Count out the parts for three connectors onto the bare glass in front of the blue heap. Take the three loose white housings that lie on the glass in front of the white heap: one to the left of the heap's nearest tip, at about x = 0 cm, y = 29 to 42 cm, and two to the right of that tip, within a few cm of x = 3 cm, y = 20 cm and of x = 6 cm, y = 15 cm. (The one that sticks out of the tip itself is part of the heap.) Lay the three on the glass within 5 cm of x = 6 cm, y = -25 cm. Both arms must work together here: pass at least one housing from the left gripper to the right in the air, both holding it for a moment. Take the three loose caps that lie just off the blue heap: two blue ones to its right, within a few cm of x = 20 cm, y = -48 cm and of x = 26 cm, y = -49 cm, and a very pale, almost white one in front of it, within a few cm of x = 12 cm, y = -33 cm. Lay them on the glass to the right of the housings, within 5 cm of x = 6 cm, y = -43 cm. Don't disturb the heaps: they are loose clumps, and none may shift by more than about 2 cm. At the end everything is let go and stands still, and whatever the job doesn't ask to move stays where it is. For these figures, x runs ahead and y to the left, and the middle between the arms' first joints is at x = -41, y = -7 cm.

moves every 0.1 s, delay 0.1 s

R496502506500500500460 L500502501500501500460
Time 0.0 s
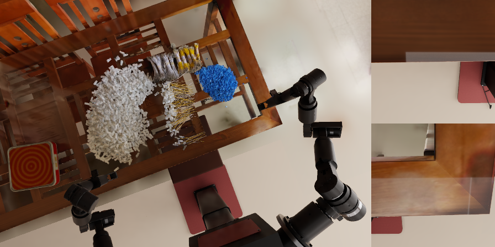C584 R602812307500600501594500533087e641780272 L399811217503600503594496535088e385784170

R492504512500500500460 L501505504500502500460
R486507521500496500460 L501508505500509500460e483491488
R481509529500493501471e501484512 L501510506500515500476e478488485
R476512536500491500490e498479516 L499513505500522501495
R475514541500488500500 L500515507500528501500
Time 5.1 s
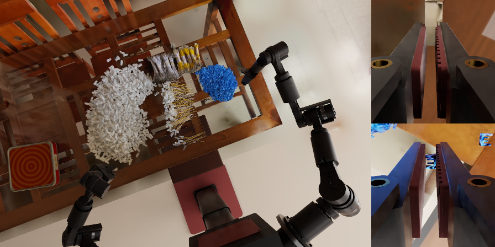C584 R579834343500600500567500574007e627764282 L399833223500600499568500427006e373777159

R509499458500501500494 L524488513
R512499442500501500494 L535486518500500500495
R514501434500501500494 L545488523500497497495
R515504432 L550492526499495495495
R511510445500500500494 L553495527499492493495
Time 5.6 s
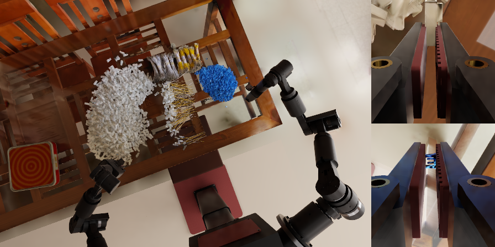C584 R584833317500600500570500571007e639776274 L415827231502600499572498431006e381778172

R509516459500501499494 L553497527498489491495
R505516477 L553497526498487488495
R502515490 L553497526498485487495
R501511496 L553498526497484487495
R501507498500501500494 L554498526497484487495
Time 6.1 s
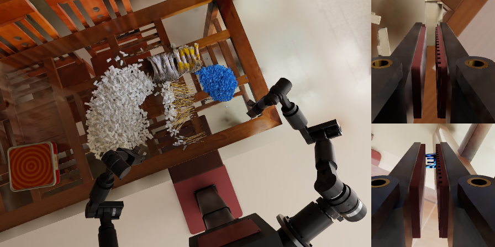C584 R586839302501600500571500571007e645785265 L442826244521598498585481452006e396781186

R500503499500501500515 L554497526498484487495
R500501500500500500515 L553497525498484487495
R500500500500500500513 L553498525497484487495
L552498525497484487495
R498492500 L552497525498484487495
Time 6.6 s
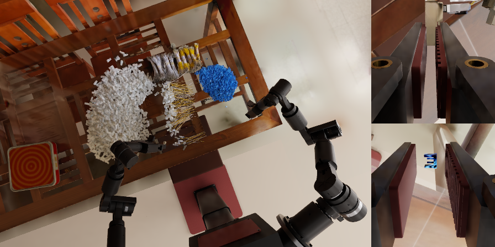C584 R586841301501600500571500570020e645785265 L470825258544590503589458482006e410785190

R497483500 L553498525498484487495
R484472498500501502500 L553498524497484487495
R471465496499501504500 L552498524497484487495
R456468494493506511500 L552498525498486488495
R445473492488511518500 L552499524498488490495
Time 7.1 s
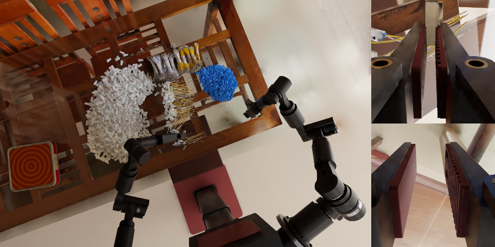C584 R578829300496600498574504567020e638783268 L498823272561578516577437511006e423789190

R441476491486513523511e476507493 L553500522499491492495
R441477490485514524511 L553501522499493494495e514493509
R442479489484514524508 L544501517499496497495e506488514
R441481489484515525500 L533502514
R450492489486513521500 L522502509
